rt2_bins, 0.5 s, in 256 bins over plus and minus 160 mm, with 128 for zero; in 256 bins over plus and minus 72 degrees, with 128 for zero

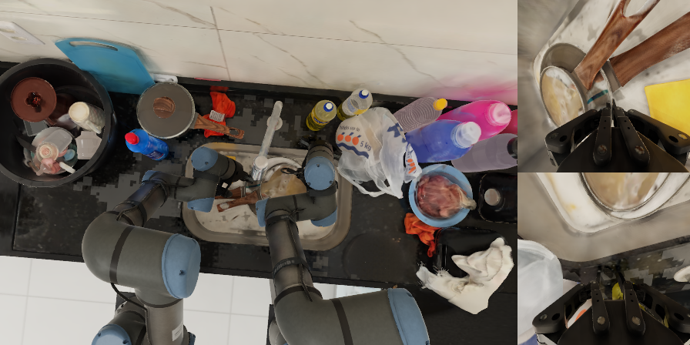R 631 -295 188, 41 -14 -90, 31 95 -1, 37. L 489 -64 28, -15 -45 -88, 29 83 -47, 4. Camera 456 -100 1331, 5 0 -100, 8 -100 0

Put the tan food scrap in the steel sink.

0 128 128 128 128 128 128 254 128 128 128 128 128 128 255
